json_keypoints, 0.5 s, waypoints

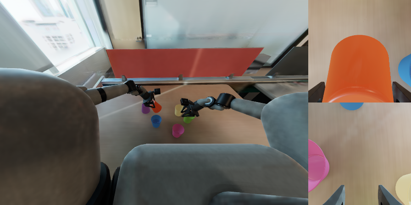R 420 -138 142, 6 57 -82, 100 -4 5, 31. L 519 63 137, 0 -55 -84, -100 0 0, 61. Base. Camera 64 60 628, 69 0 -72, 0 -100 0
{"right": {"points": [412.7, -206.7, 239.6, 394.6, -136.8, 140.4, 445.3, -138.8, 142.8]}, "left": {"points": [519.5, 128.5, 237.7, 478.4, 62.8, 137.5, 559.7, 62.8, 137.1]}, "base": [0.0, 0.0, 0.000]}

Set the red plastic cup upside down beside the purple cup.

{"right": {"points": [411.1, -212.0, 242.2, 390.8, -188.3, 123.5, 442.5, -188.7, 125.9]}, "left": {"points": [549.8, 76.5, 237.3, 511.7, 57.8, 118.8, 587.9, 57.7, 118.8]}, "base": [-0.2, -0.2, 0.000]}
